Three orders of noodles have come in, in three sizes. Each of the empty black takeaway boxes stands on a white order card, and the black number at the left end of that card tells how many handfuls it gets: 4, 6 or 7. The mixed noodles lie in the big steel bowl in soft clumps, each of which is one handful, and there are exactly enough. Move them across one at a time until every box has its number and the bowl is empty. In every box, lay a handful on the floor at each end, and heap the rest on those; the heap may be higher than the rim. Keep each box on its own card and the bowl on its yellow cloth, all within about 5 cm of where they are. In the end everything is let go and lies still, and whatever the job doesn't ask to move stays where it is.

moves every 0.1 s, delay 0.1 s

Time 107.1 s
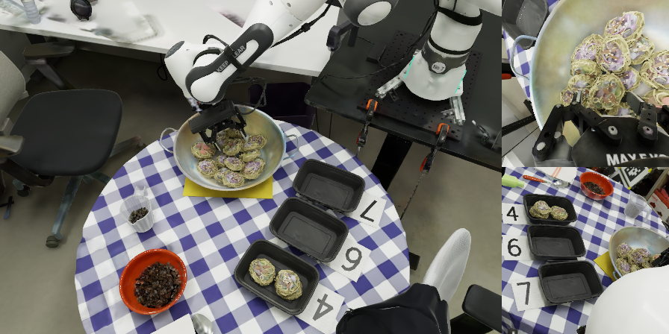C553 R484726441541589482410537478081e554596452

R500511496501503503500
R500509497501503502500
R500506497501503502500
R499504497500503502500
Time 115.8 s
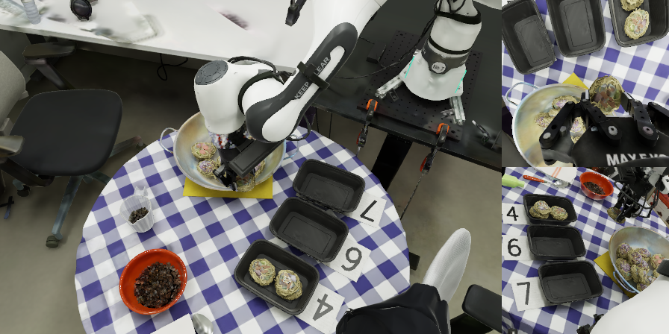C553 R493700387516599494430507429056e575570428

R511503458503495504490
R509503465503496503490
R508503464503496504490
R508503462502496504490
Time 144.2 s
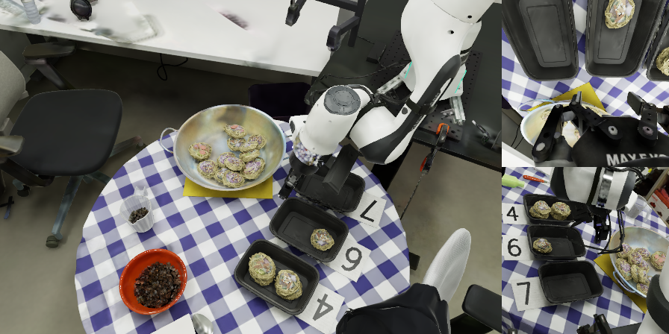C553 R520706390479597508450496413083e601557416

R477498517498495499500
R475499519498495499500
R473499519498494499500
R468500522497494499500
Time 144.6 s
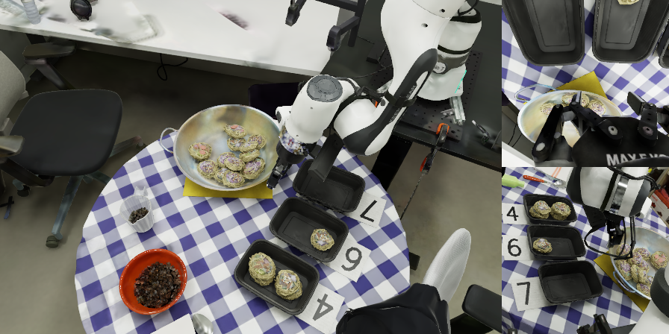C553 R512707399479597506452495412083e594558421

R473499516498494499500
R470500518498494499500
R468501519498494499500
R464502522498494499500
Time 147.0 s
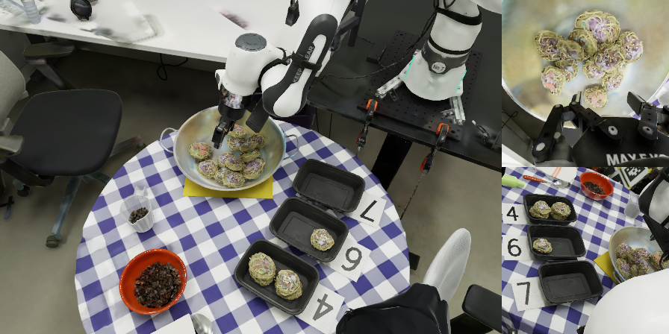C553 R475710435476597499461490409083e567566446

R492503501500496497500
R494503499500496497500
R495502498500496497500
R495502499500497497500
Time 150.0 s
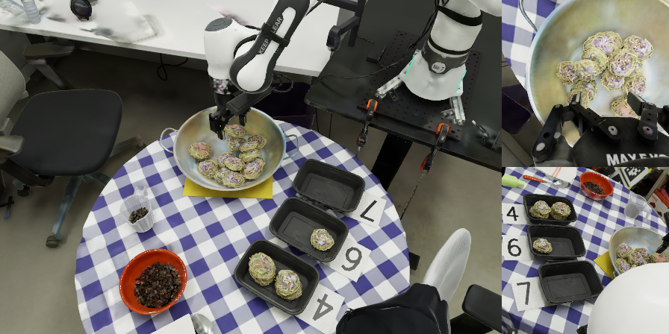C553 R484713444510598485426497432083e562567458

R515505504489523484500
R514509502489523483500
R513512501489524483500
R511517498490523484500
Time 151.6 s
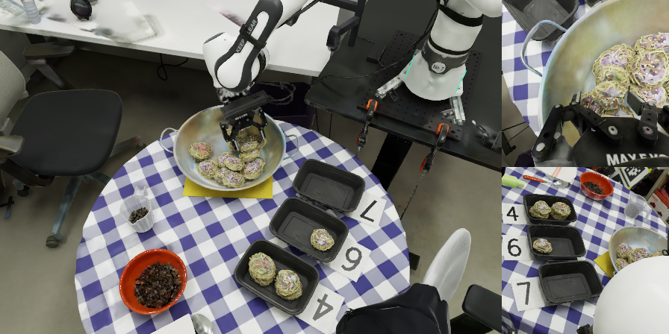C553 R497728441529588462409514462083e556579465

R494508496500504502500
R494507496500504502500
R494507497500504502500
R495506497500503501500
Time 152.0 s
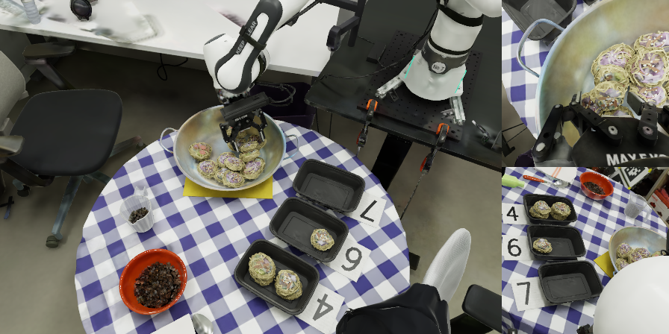C553 R497728441528588462408513463083e555580465

R497504499
R498502499
hold
hold
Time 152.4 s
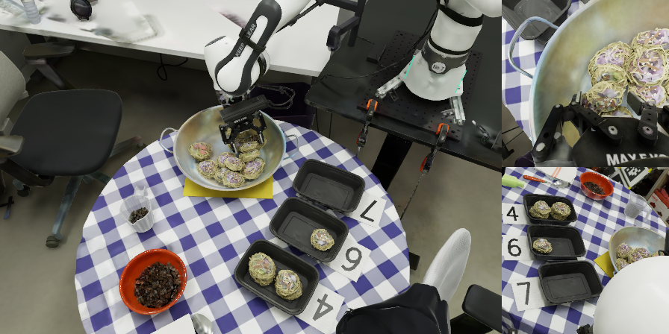C553 R496730440527588461407513465083e555581465

hold
hold
hold
R501499501500500500460
R501499501500500500460
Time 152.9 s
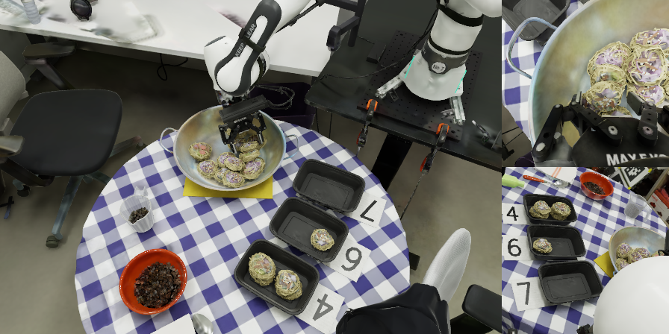C553 R496730440527588461407513465081e555581465

R501499501500500500460
R501499501500500500460
R501499501500500500460
R503500501500500500460
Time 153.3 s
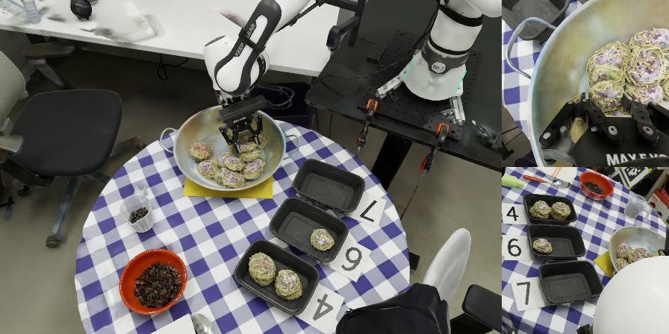C553 R495730440526588461407512465055e555581465

R503500501500500500460
R503500501500500500460
R503500501
R503500501
R503500500
R503500500
R501496502
R500491504
R496477509500498500490
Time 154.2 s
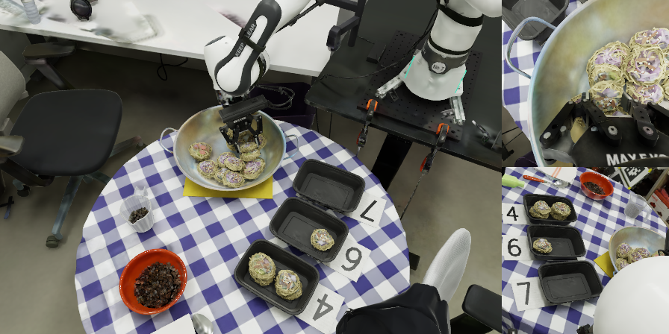C553 R495730441526588461407512465055e555580465

R493464514501497501490
R491450515503491505490
R493441515506484507490
R498436510508479509490
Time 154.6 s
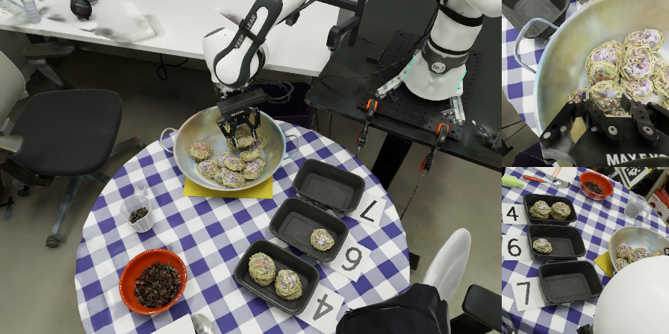C553 R493723443524590463407509464055e557576466

R503436505509477510490
R506437502510477511490
R506439502511477512490
R505455503509483509490
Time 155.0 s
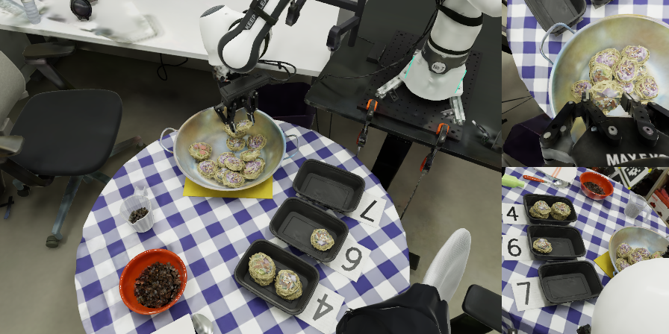C553 R491705444520595475417503444054e564562463

R505471504506489505490
R503485506504493503490
R500494509503495502490
R498497509503496502490
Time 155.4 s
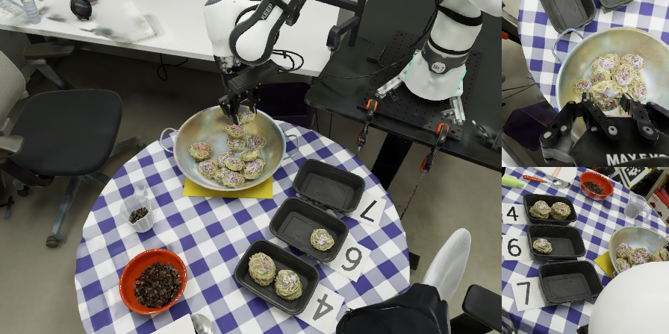C553 R493699443518596479421502439054e569555461

R496496507503497501490
R496495503502498501490
R496495500
R497496498
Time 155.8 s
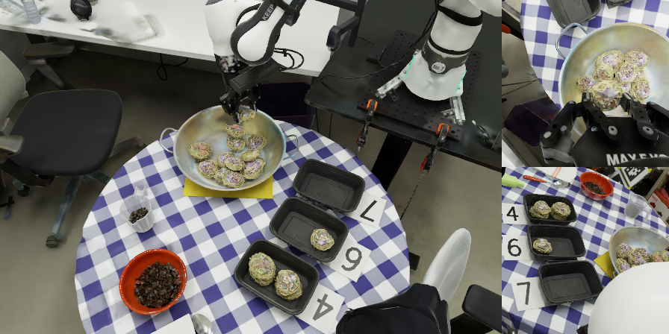C553 R493698446517597482422502437054e570555460

R498497499
hold
hold
hold
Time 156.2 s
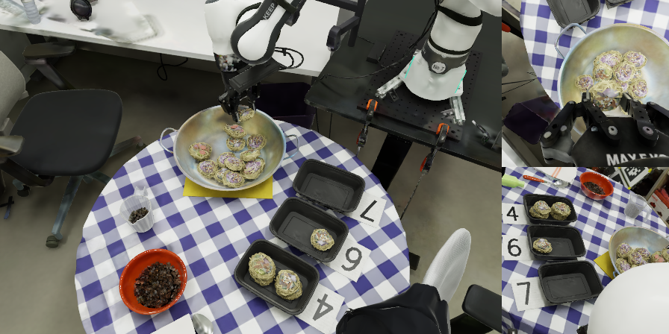C553 R493697445517597483423502437054e571555459

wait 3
R507502486501498501490
R513503473502497503490
R515503470503497503490
R519503464504497505490
R522502462504497506490
R524501460505497507490
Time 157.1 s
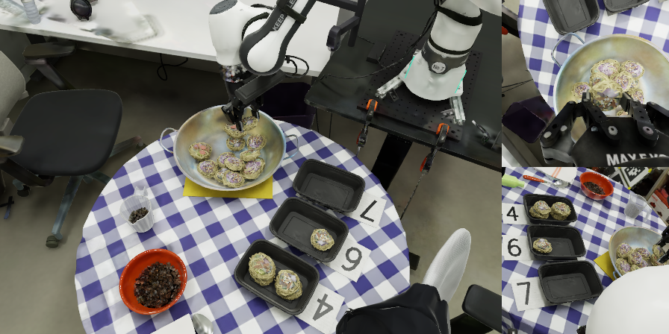C553 R496699436516598486425502433054e572554455

R520499471503498505490
R520498471503498506490
R520498470504498506490
R522499466504497507490
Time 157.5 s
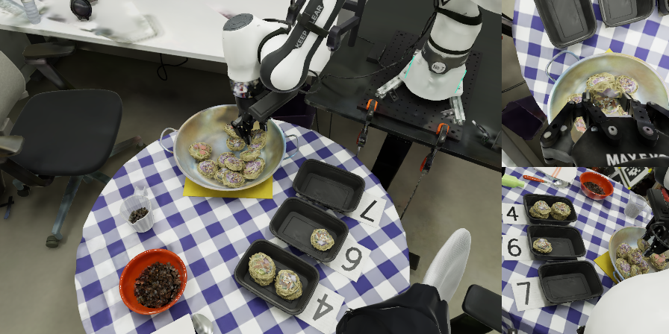C553 R502700424512599490429501430054e576552449

R519499473503498506490
R520500471503498506490
R520500471504498506490
R521500467505497507490
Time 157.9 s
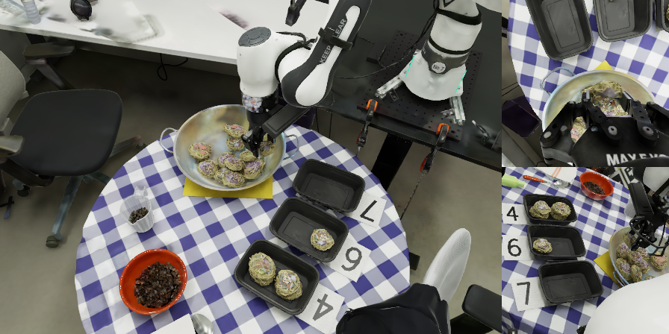C553 R507700414508600494431501427054e580552443

R516499475503498506490
R518499473503498506490
R518500472503498506490
R519500468504497507490
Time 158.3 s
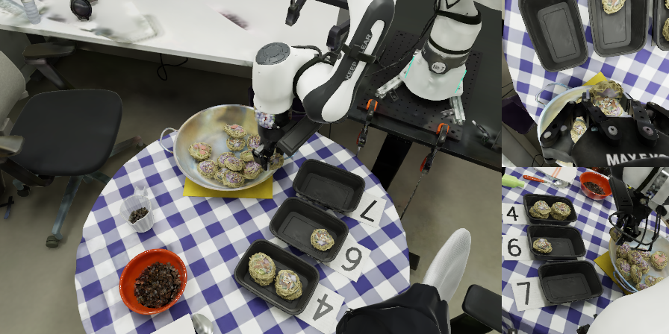C553 R512701404504600498434501425054e584551437

R515500476503498506490
R516502473503498506490
R516504472504498507490
R517506467504497508490
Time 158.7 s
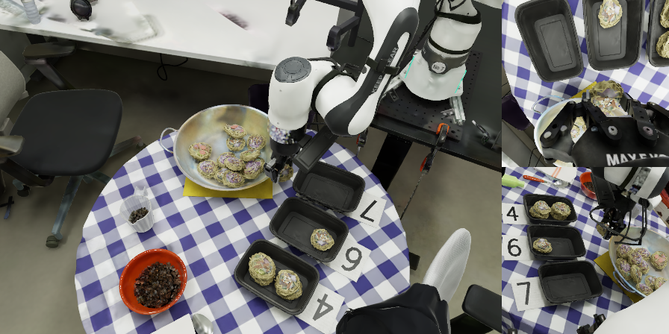C553 R518700394499600501437501422054e588551432

R513507474503498506490
R513516474503498506490
R510524475503497507490
R509530472504497508490
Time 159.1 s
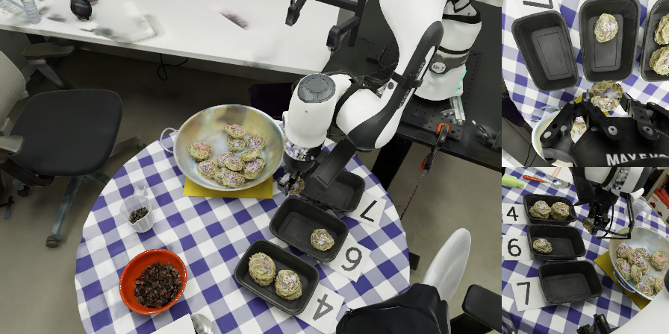C553 R524702385495600505440501420054e593553425

R507540473504496508490
R504548476504496508490
R500553480504495508490
R495541487503497507490
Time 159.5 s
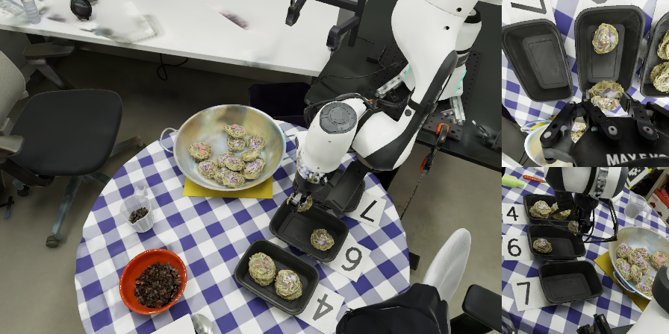C553 R529710379490599508443501418053e596559418

R492541492502498506490
R490538494501499505490
R490537495501499505490
R491532496501499504490
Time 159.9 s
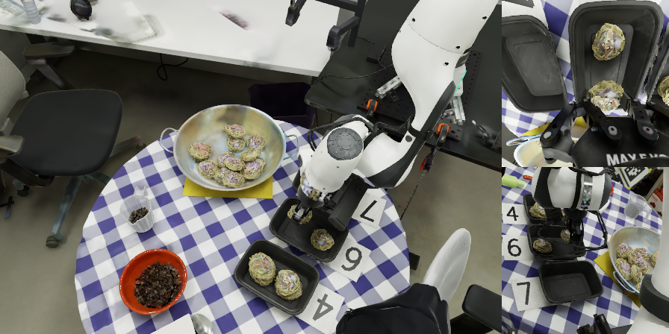C553 R529722377486598511445502416053e596569411

R493529496500499504490
R493525496499499503490
R494522497
R494519497
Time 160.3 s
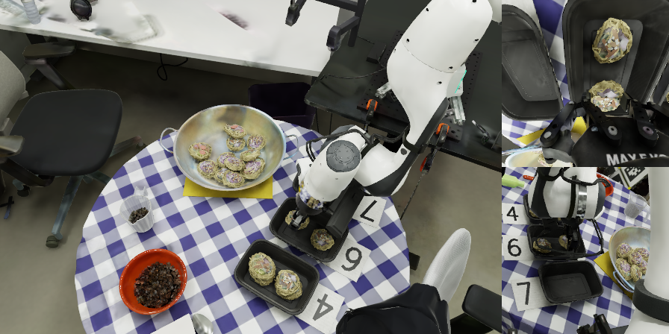C553 R528729377484598512446502416053e595575408

R495517497
R496516497
R496516497
R496516497
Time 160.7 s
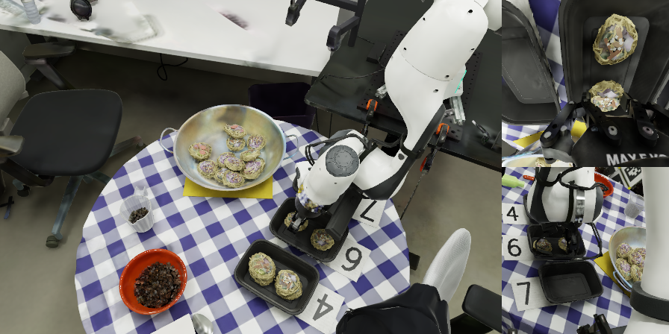C553 R528731377484598513447502415053e595577407

R496515497
R497512496
R497510496
R497508496498502501514
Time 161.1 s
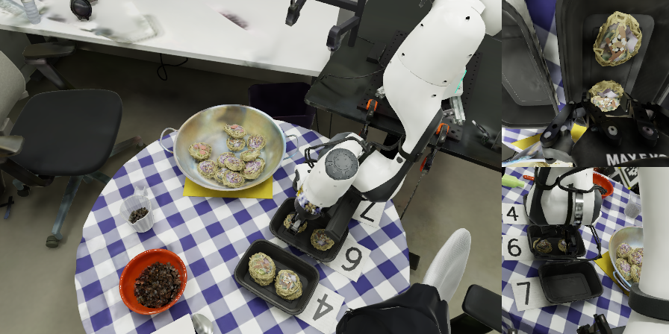C553 R527734377483598513447502415053e594579406

R497507496498502501513
R498507497498501501513
R498507498498501501508
R499506499
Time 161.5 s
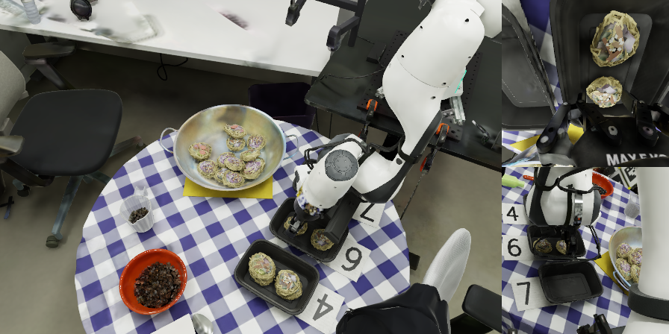C553 R527734377482598512446501416067e594580406

R500504499
R501502499
hold
hold
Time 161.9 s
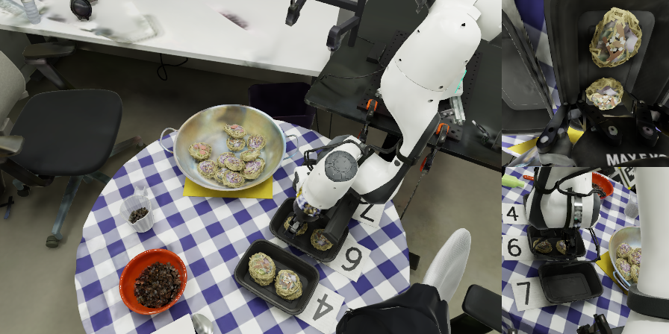C553 R526736377482598512446500416067e594581406

hold
hold
hold
hold
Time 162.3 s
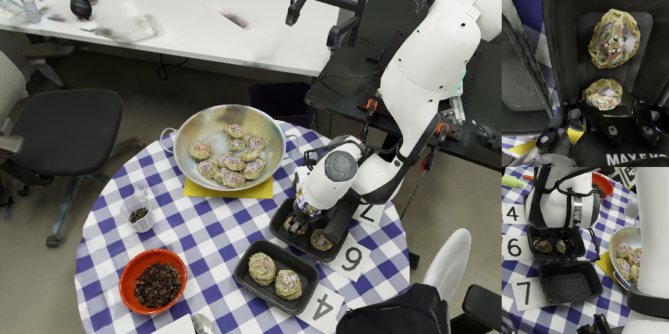C553 R527736376482598511446500416067e594581406

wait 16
R502495500
R503492500
R504485500
R506480500
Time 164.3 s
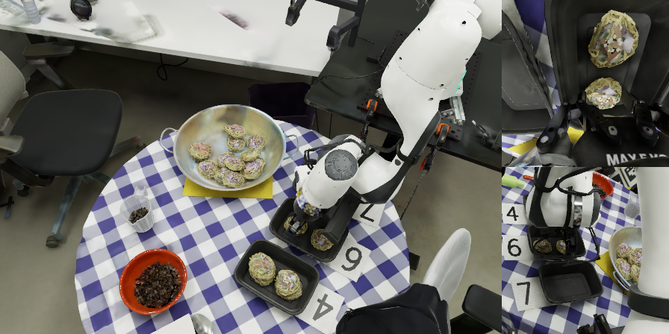C553 R527734376482598511446500416067e594579407

R507468499
R508458500500501499500
R506443506499506498521
R505432513497510497521
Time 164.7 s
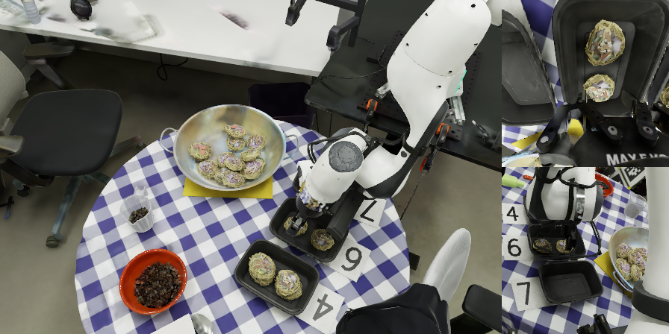C553 R528725374482598508445497417068e596571410

R498432530496514496519
R493437544495515496509
R489456553495514495500
R486473556496513495500
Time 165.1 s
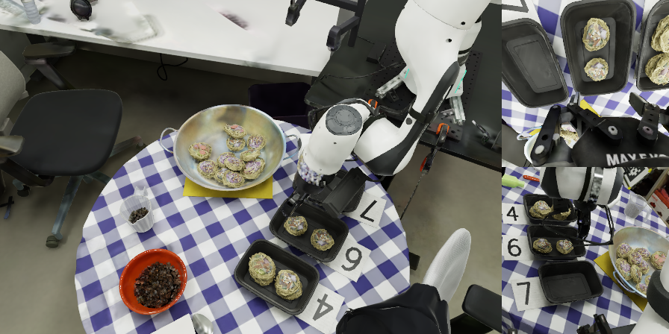C553 R524707382485599504434493425088e596558418

R485486553496512495500
R485496547495511496500
R484501542495511497500
R482503540494510498500
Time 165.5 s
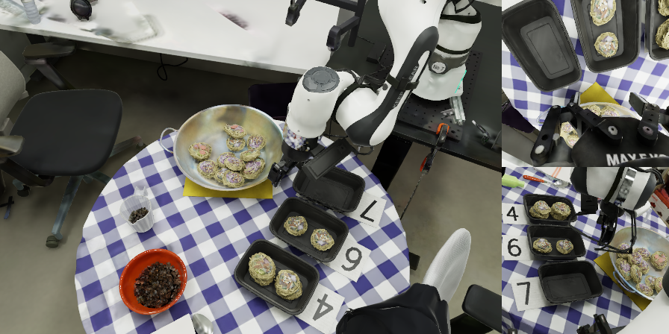C553 R520704397489599502426493433088e592552428

R479504540494510498500
R478504540494510498500
R477503540494511499500
R477503540494511499500
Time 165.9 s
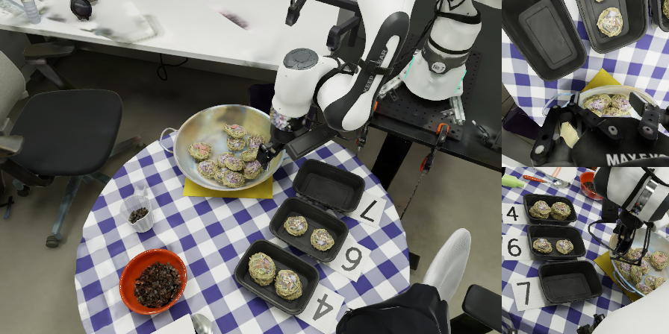C553 R513705411492600497419492443088e584551437

R477503540494511499500
R477504540494511499500
R476504540494511499500
R475504539494511499500
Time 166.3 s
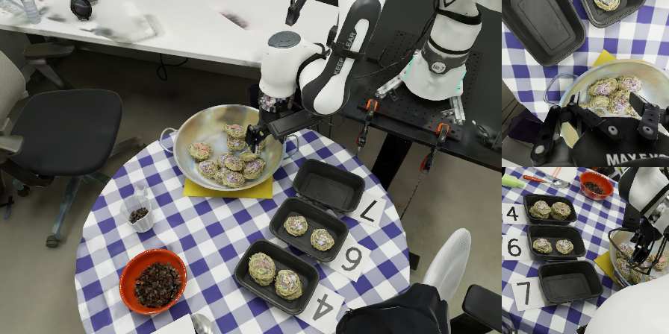C553 R507706425493599492413490452088e578552446

R474504538494510498500
R473505537494510498500
R473507537494511497500
R474509536494511497500
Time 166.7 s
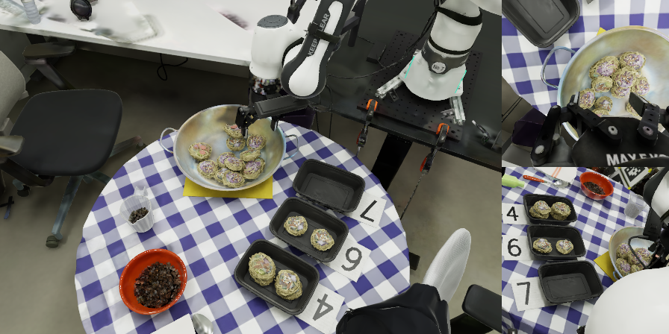C553 R501705437492599488409488461088e575552454

R473511536493511496500
R473513537493511496500
R474514535493510496500
R478514524495507496500
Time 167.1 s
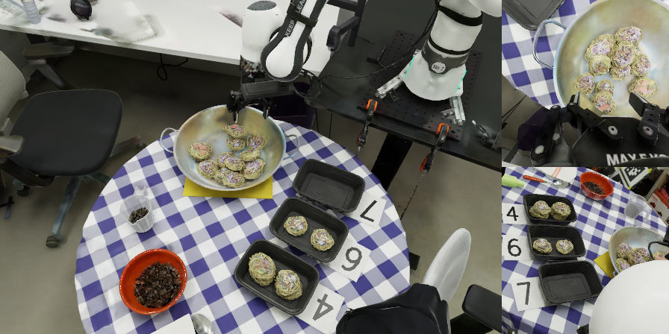C553 R495705451492598483404487473088e571553462

R481514519495506496500
R483513514495506497500
R484512512496505497500
R485512512496505497500
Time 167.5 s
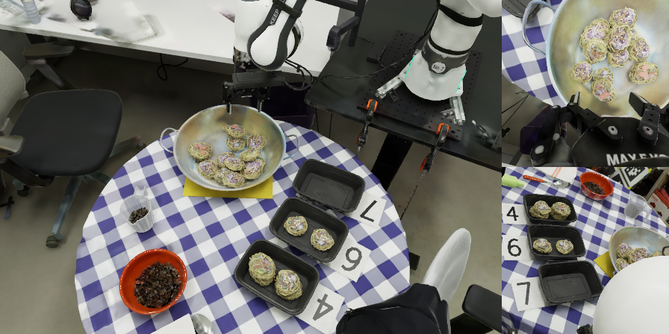C553 R491706458492598481403488479088e569555467

R486512510496504497500
R488511509497504497500
R489511507497503497500
R490511506497503497500
